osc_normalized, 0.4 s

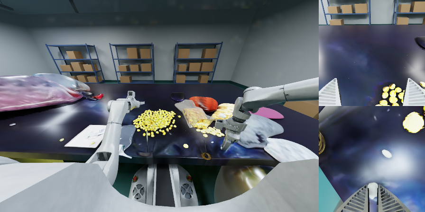R 152 -417 18, -1 0 -100, 84 -54 0, 15. L 521 230 189, 92 -1 -40, -1 -100 -1, 119. Base. Camera -244 24 566, 88 -1 -48, -1 -100 -1

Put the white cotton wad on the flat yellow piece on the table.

[0.008, 0.008, 0.048, 0.007, 0.000, 0.000, 0.78, 0.000, 0.000, 0.000, 0.000, 0.000, 0.000, -0.98, 0.000, 0.000, 0.000]
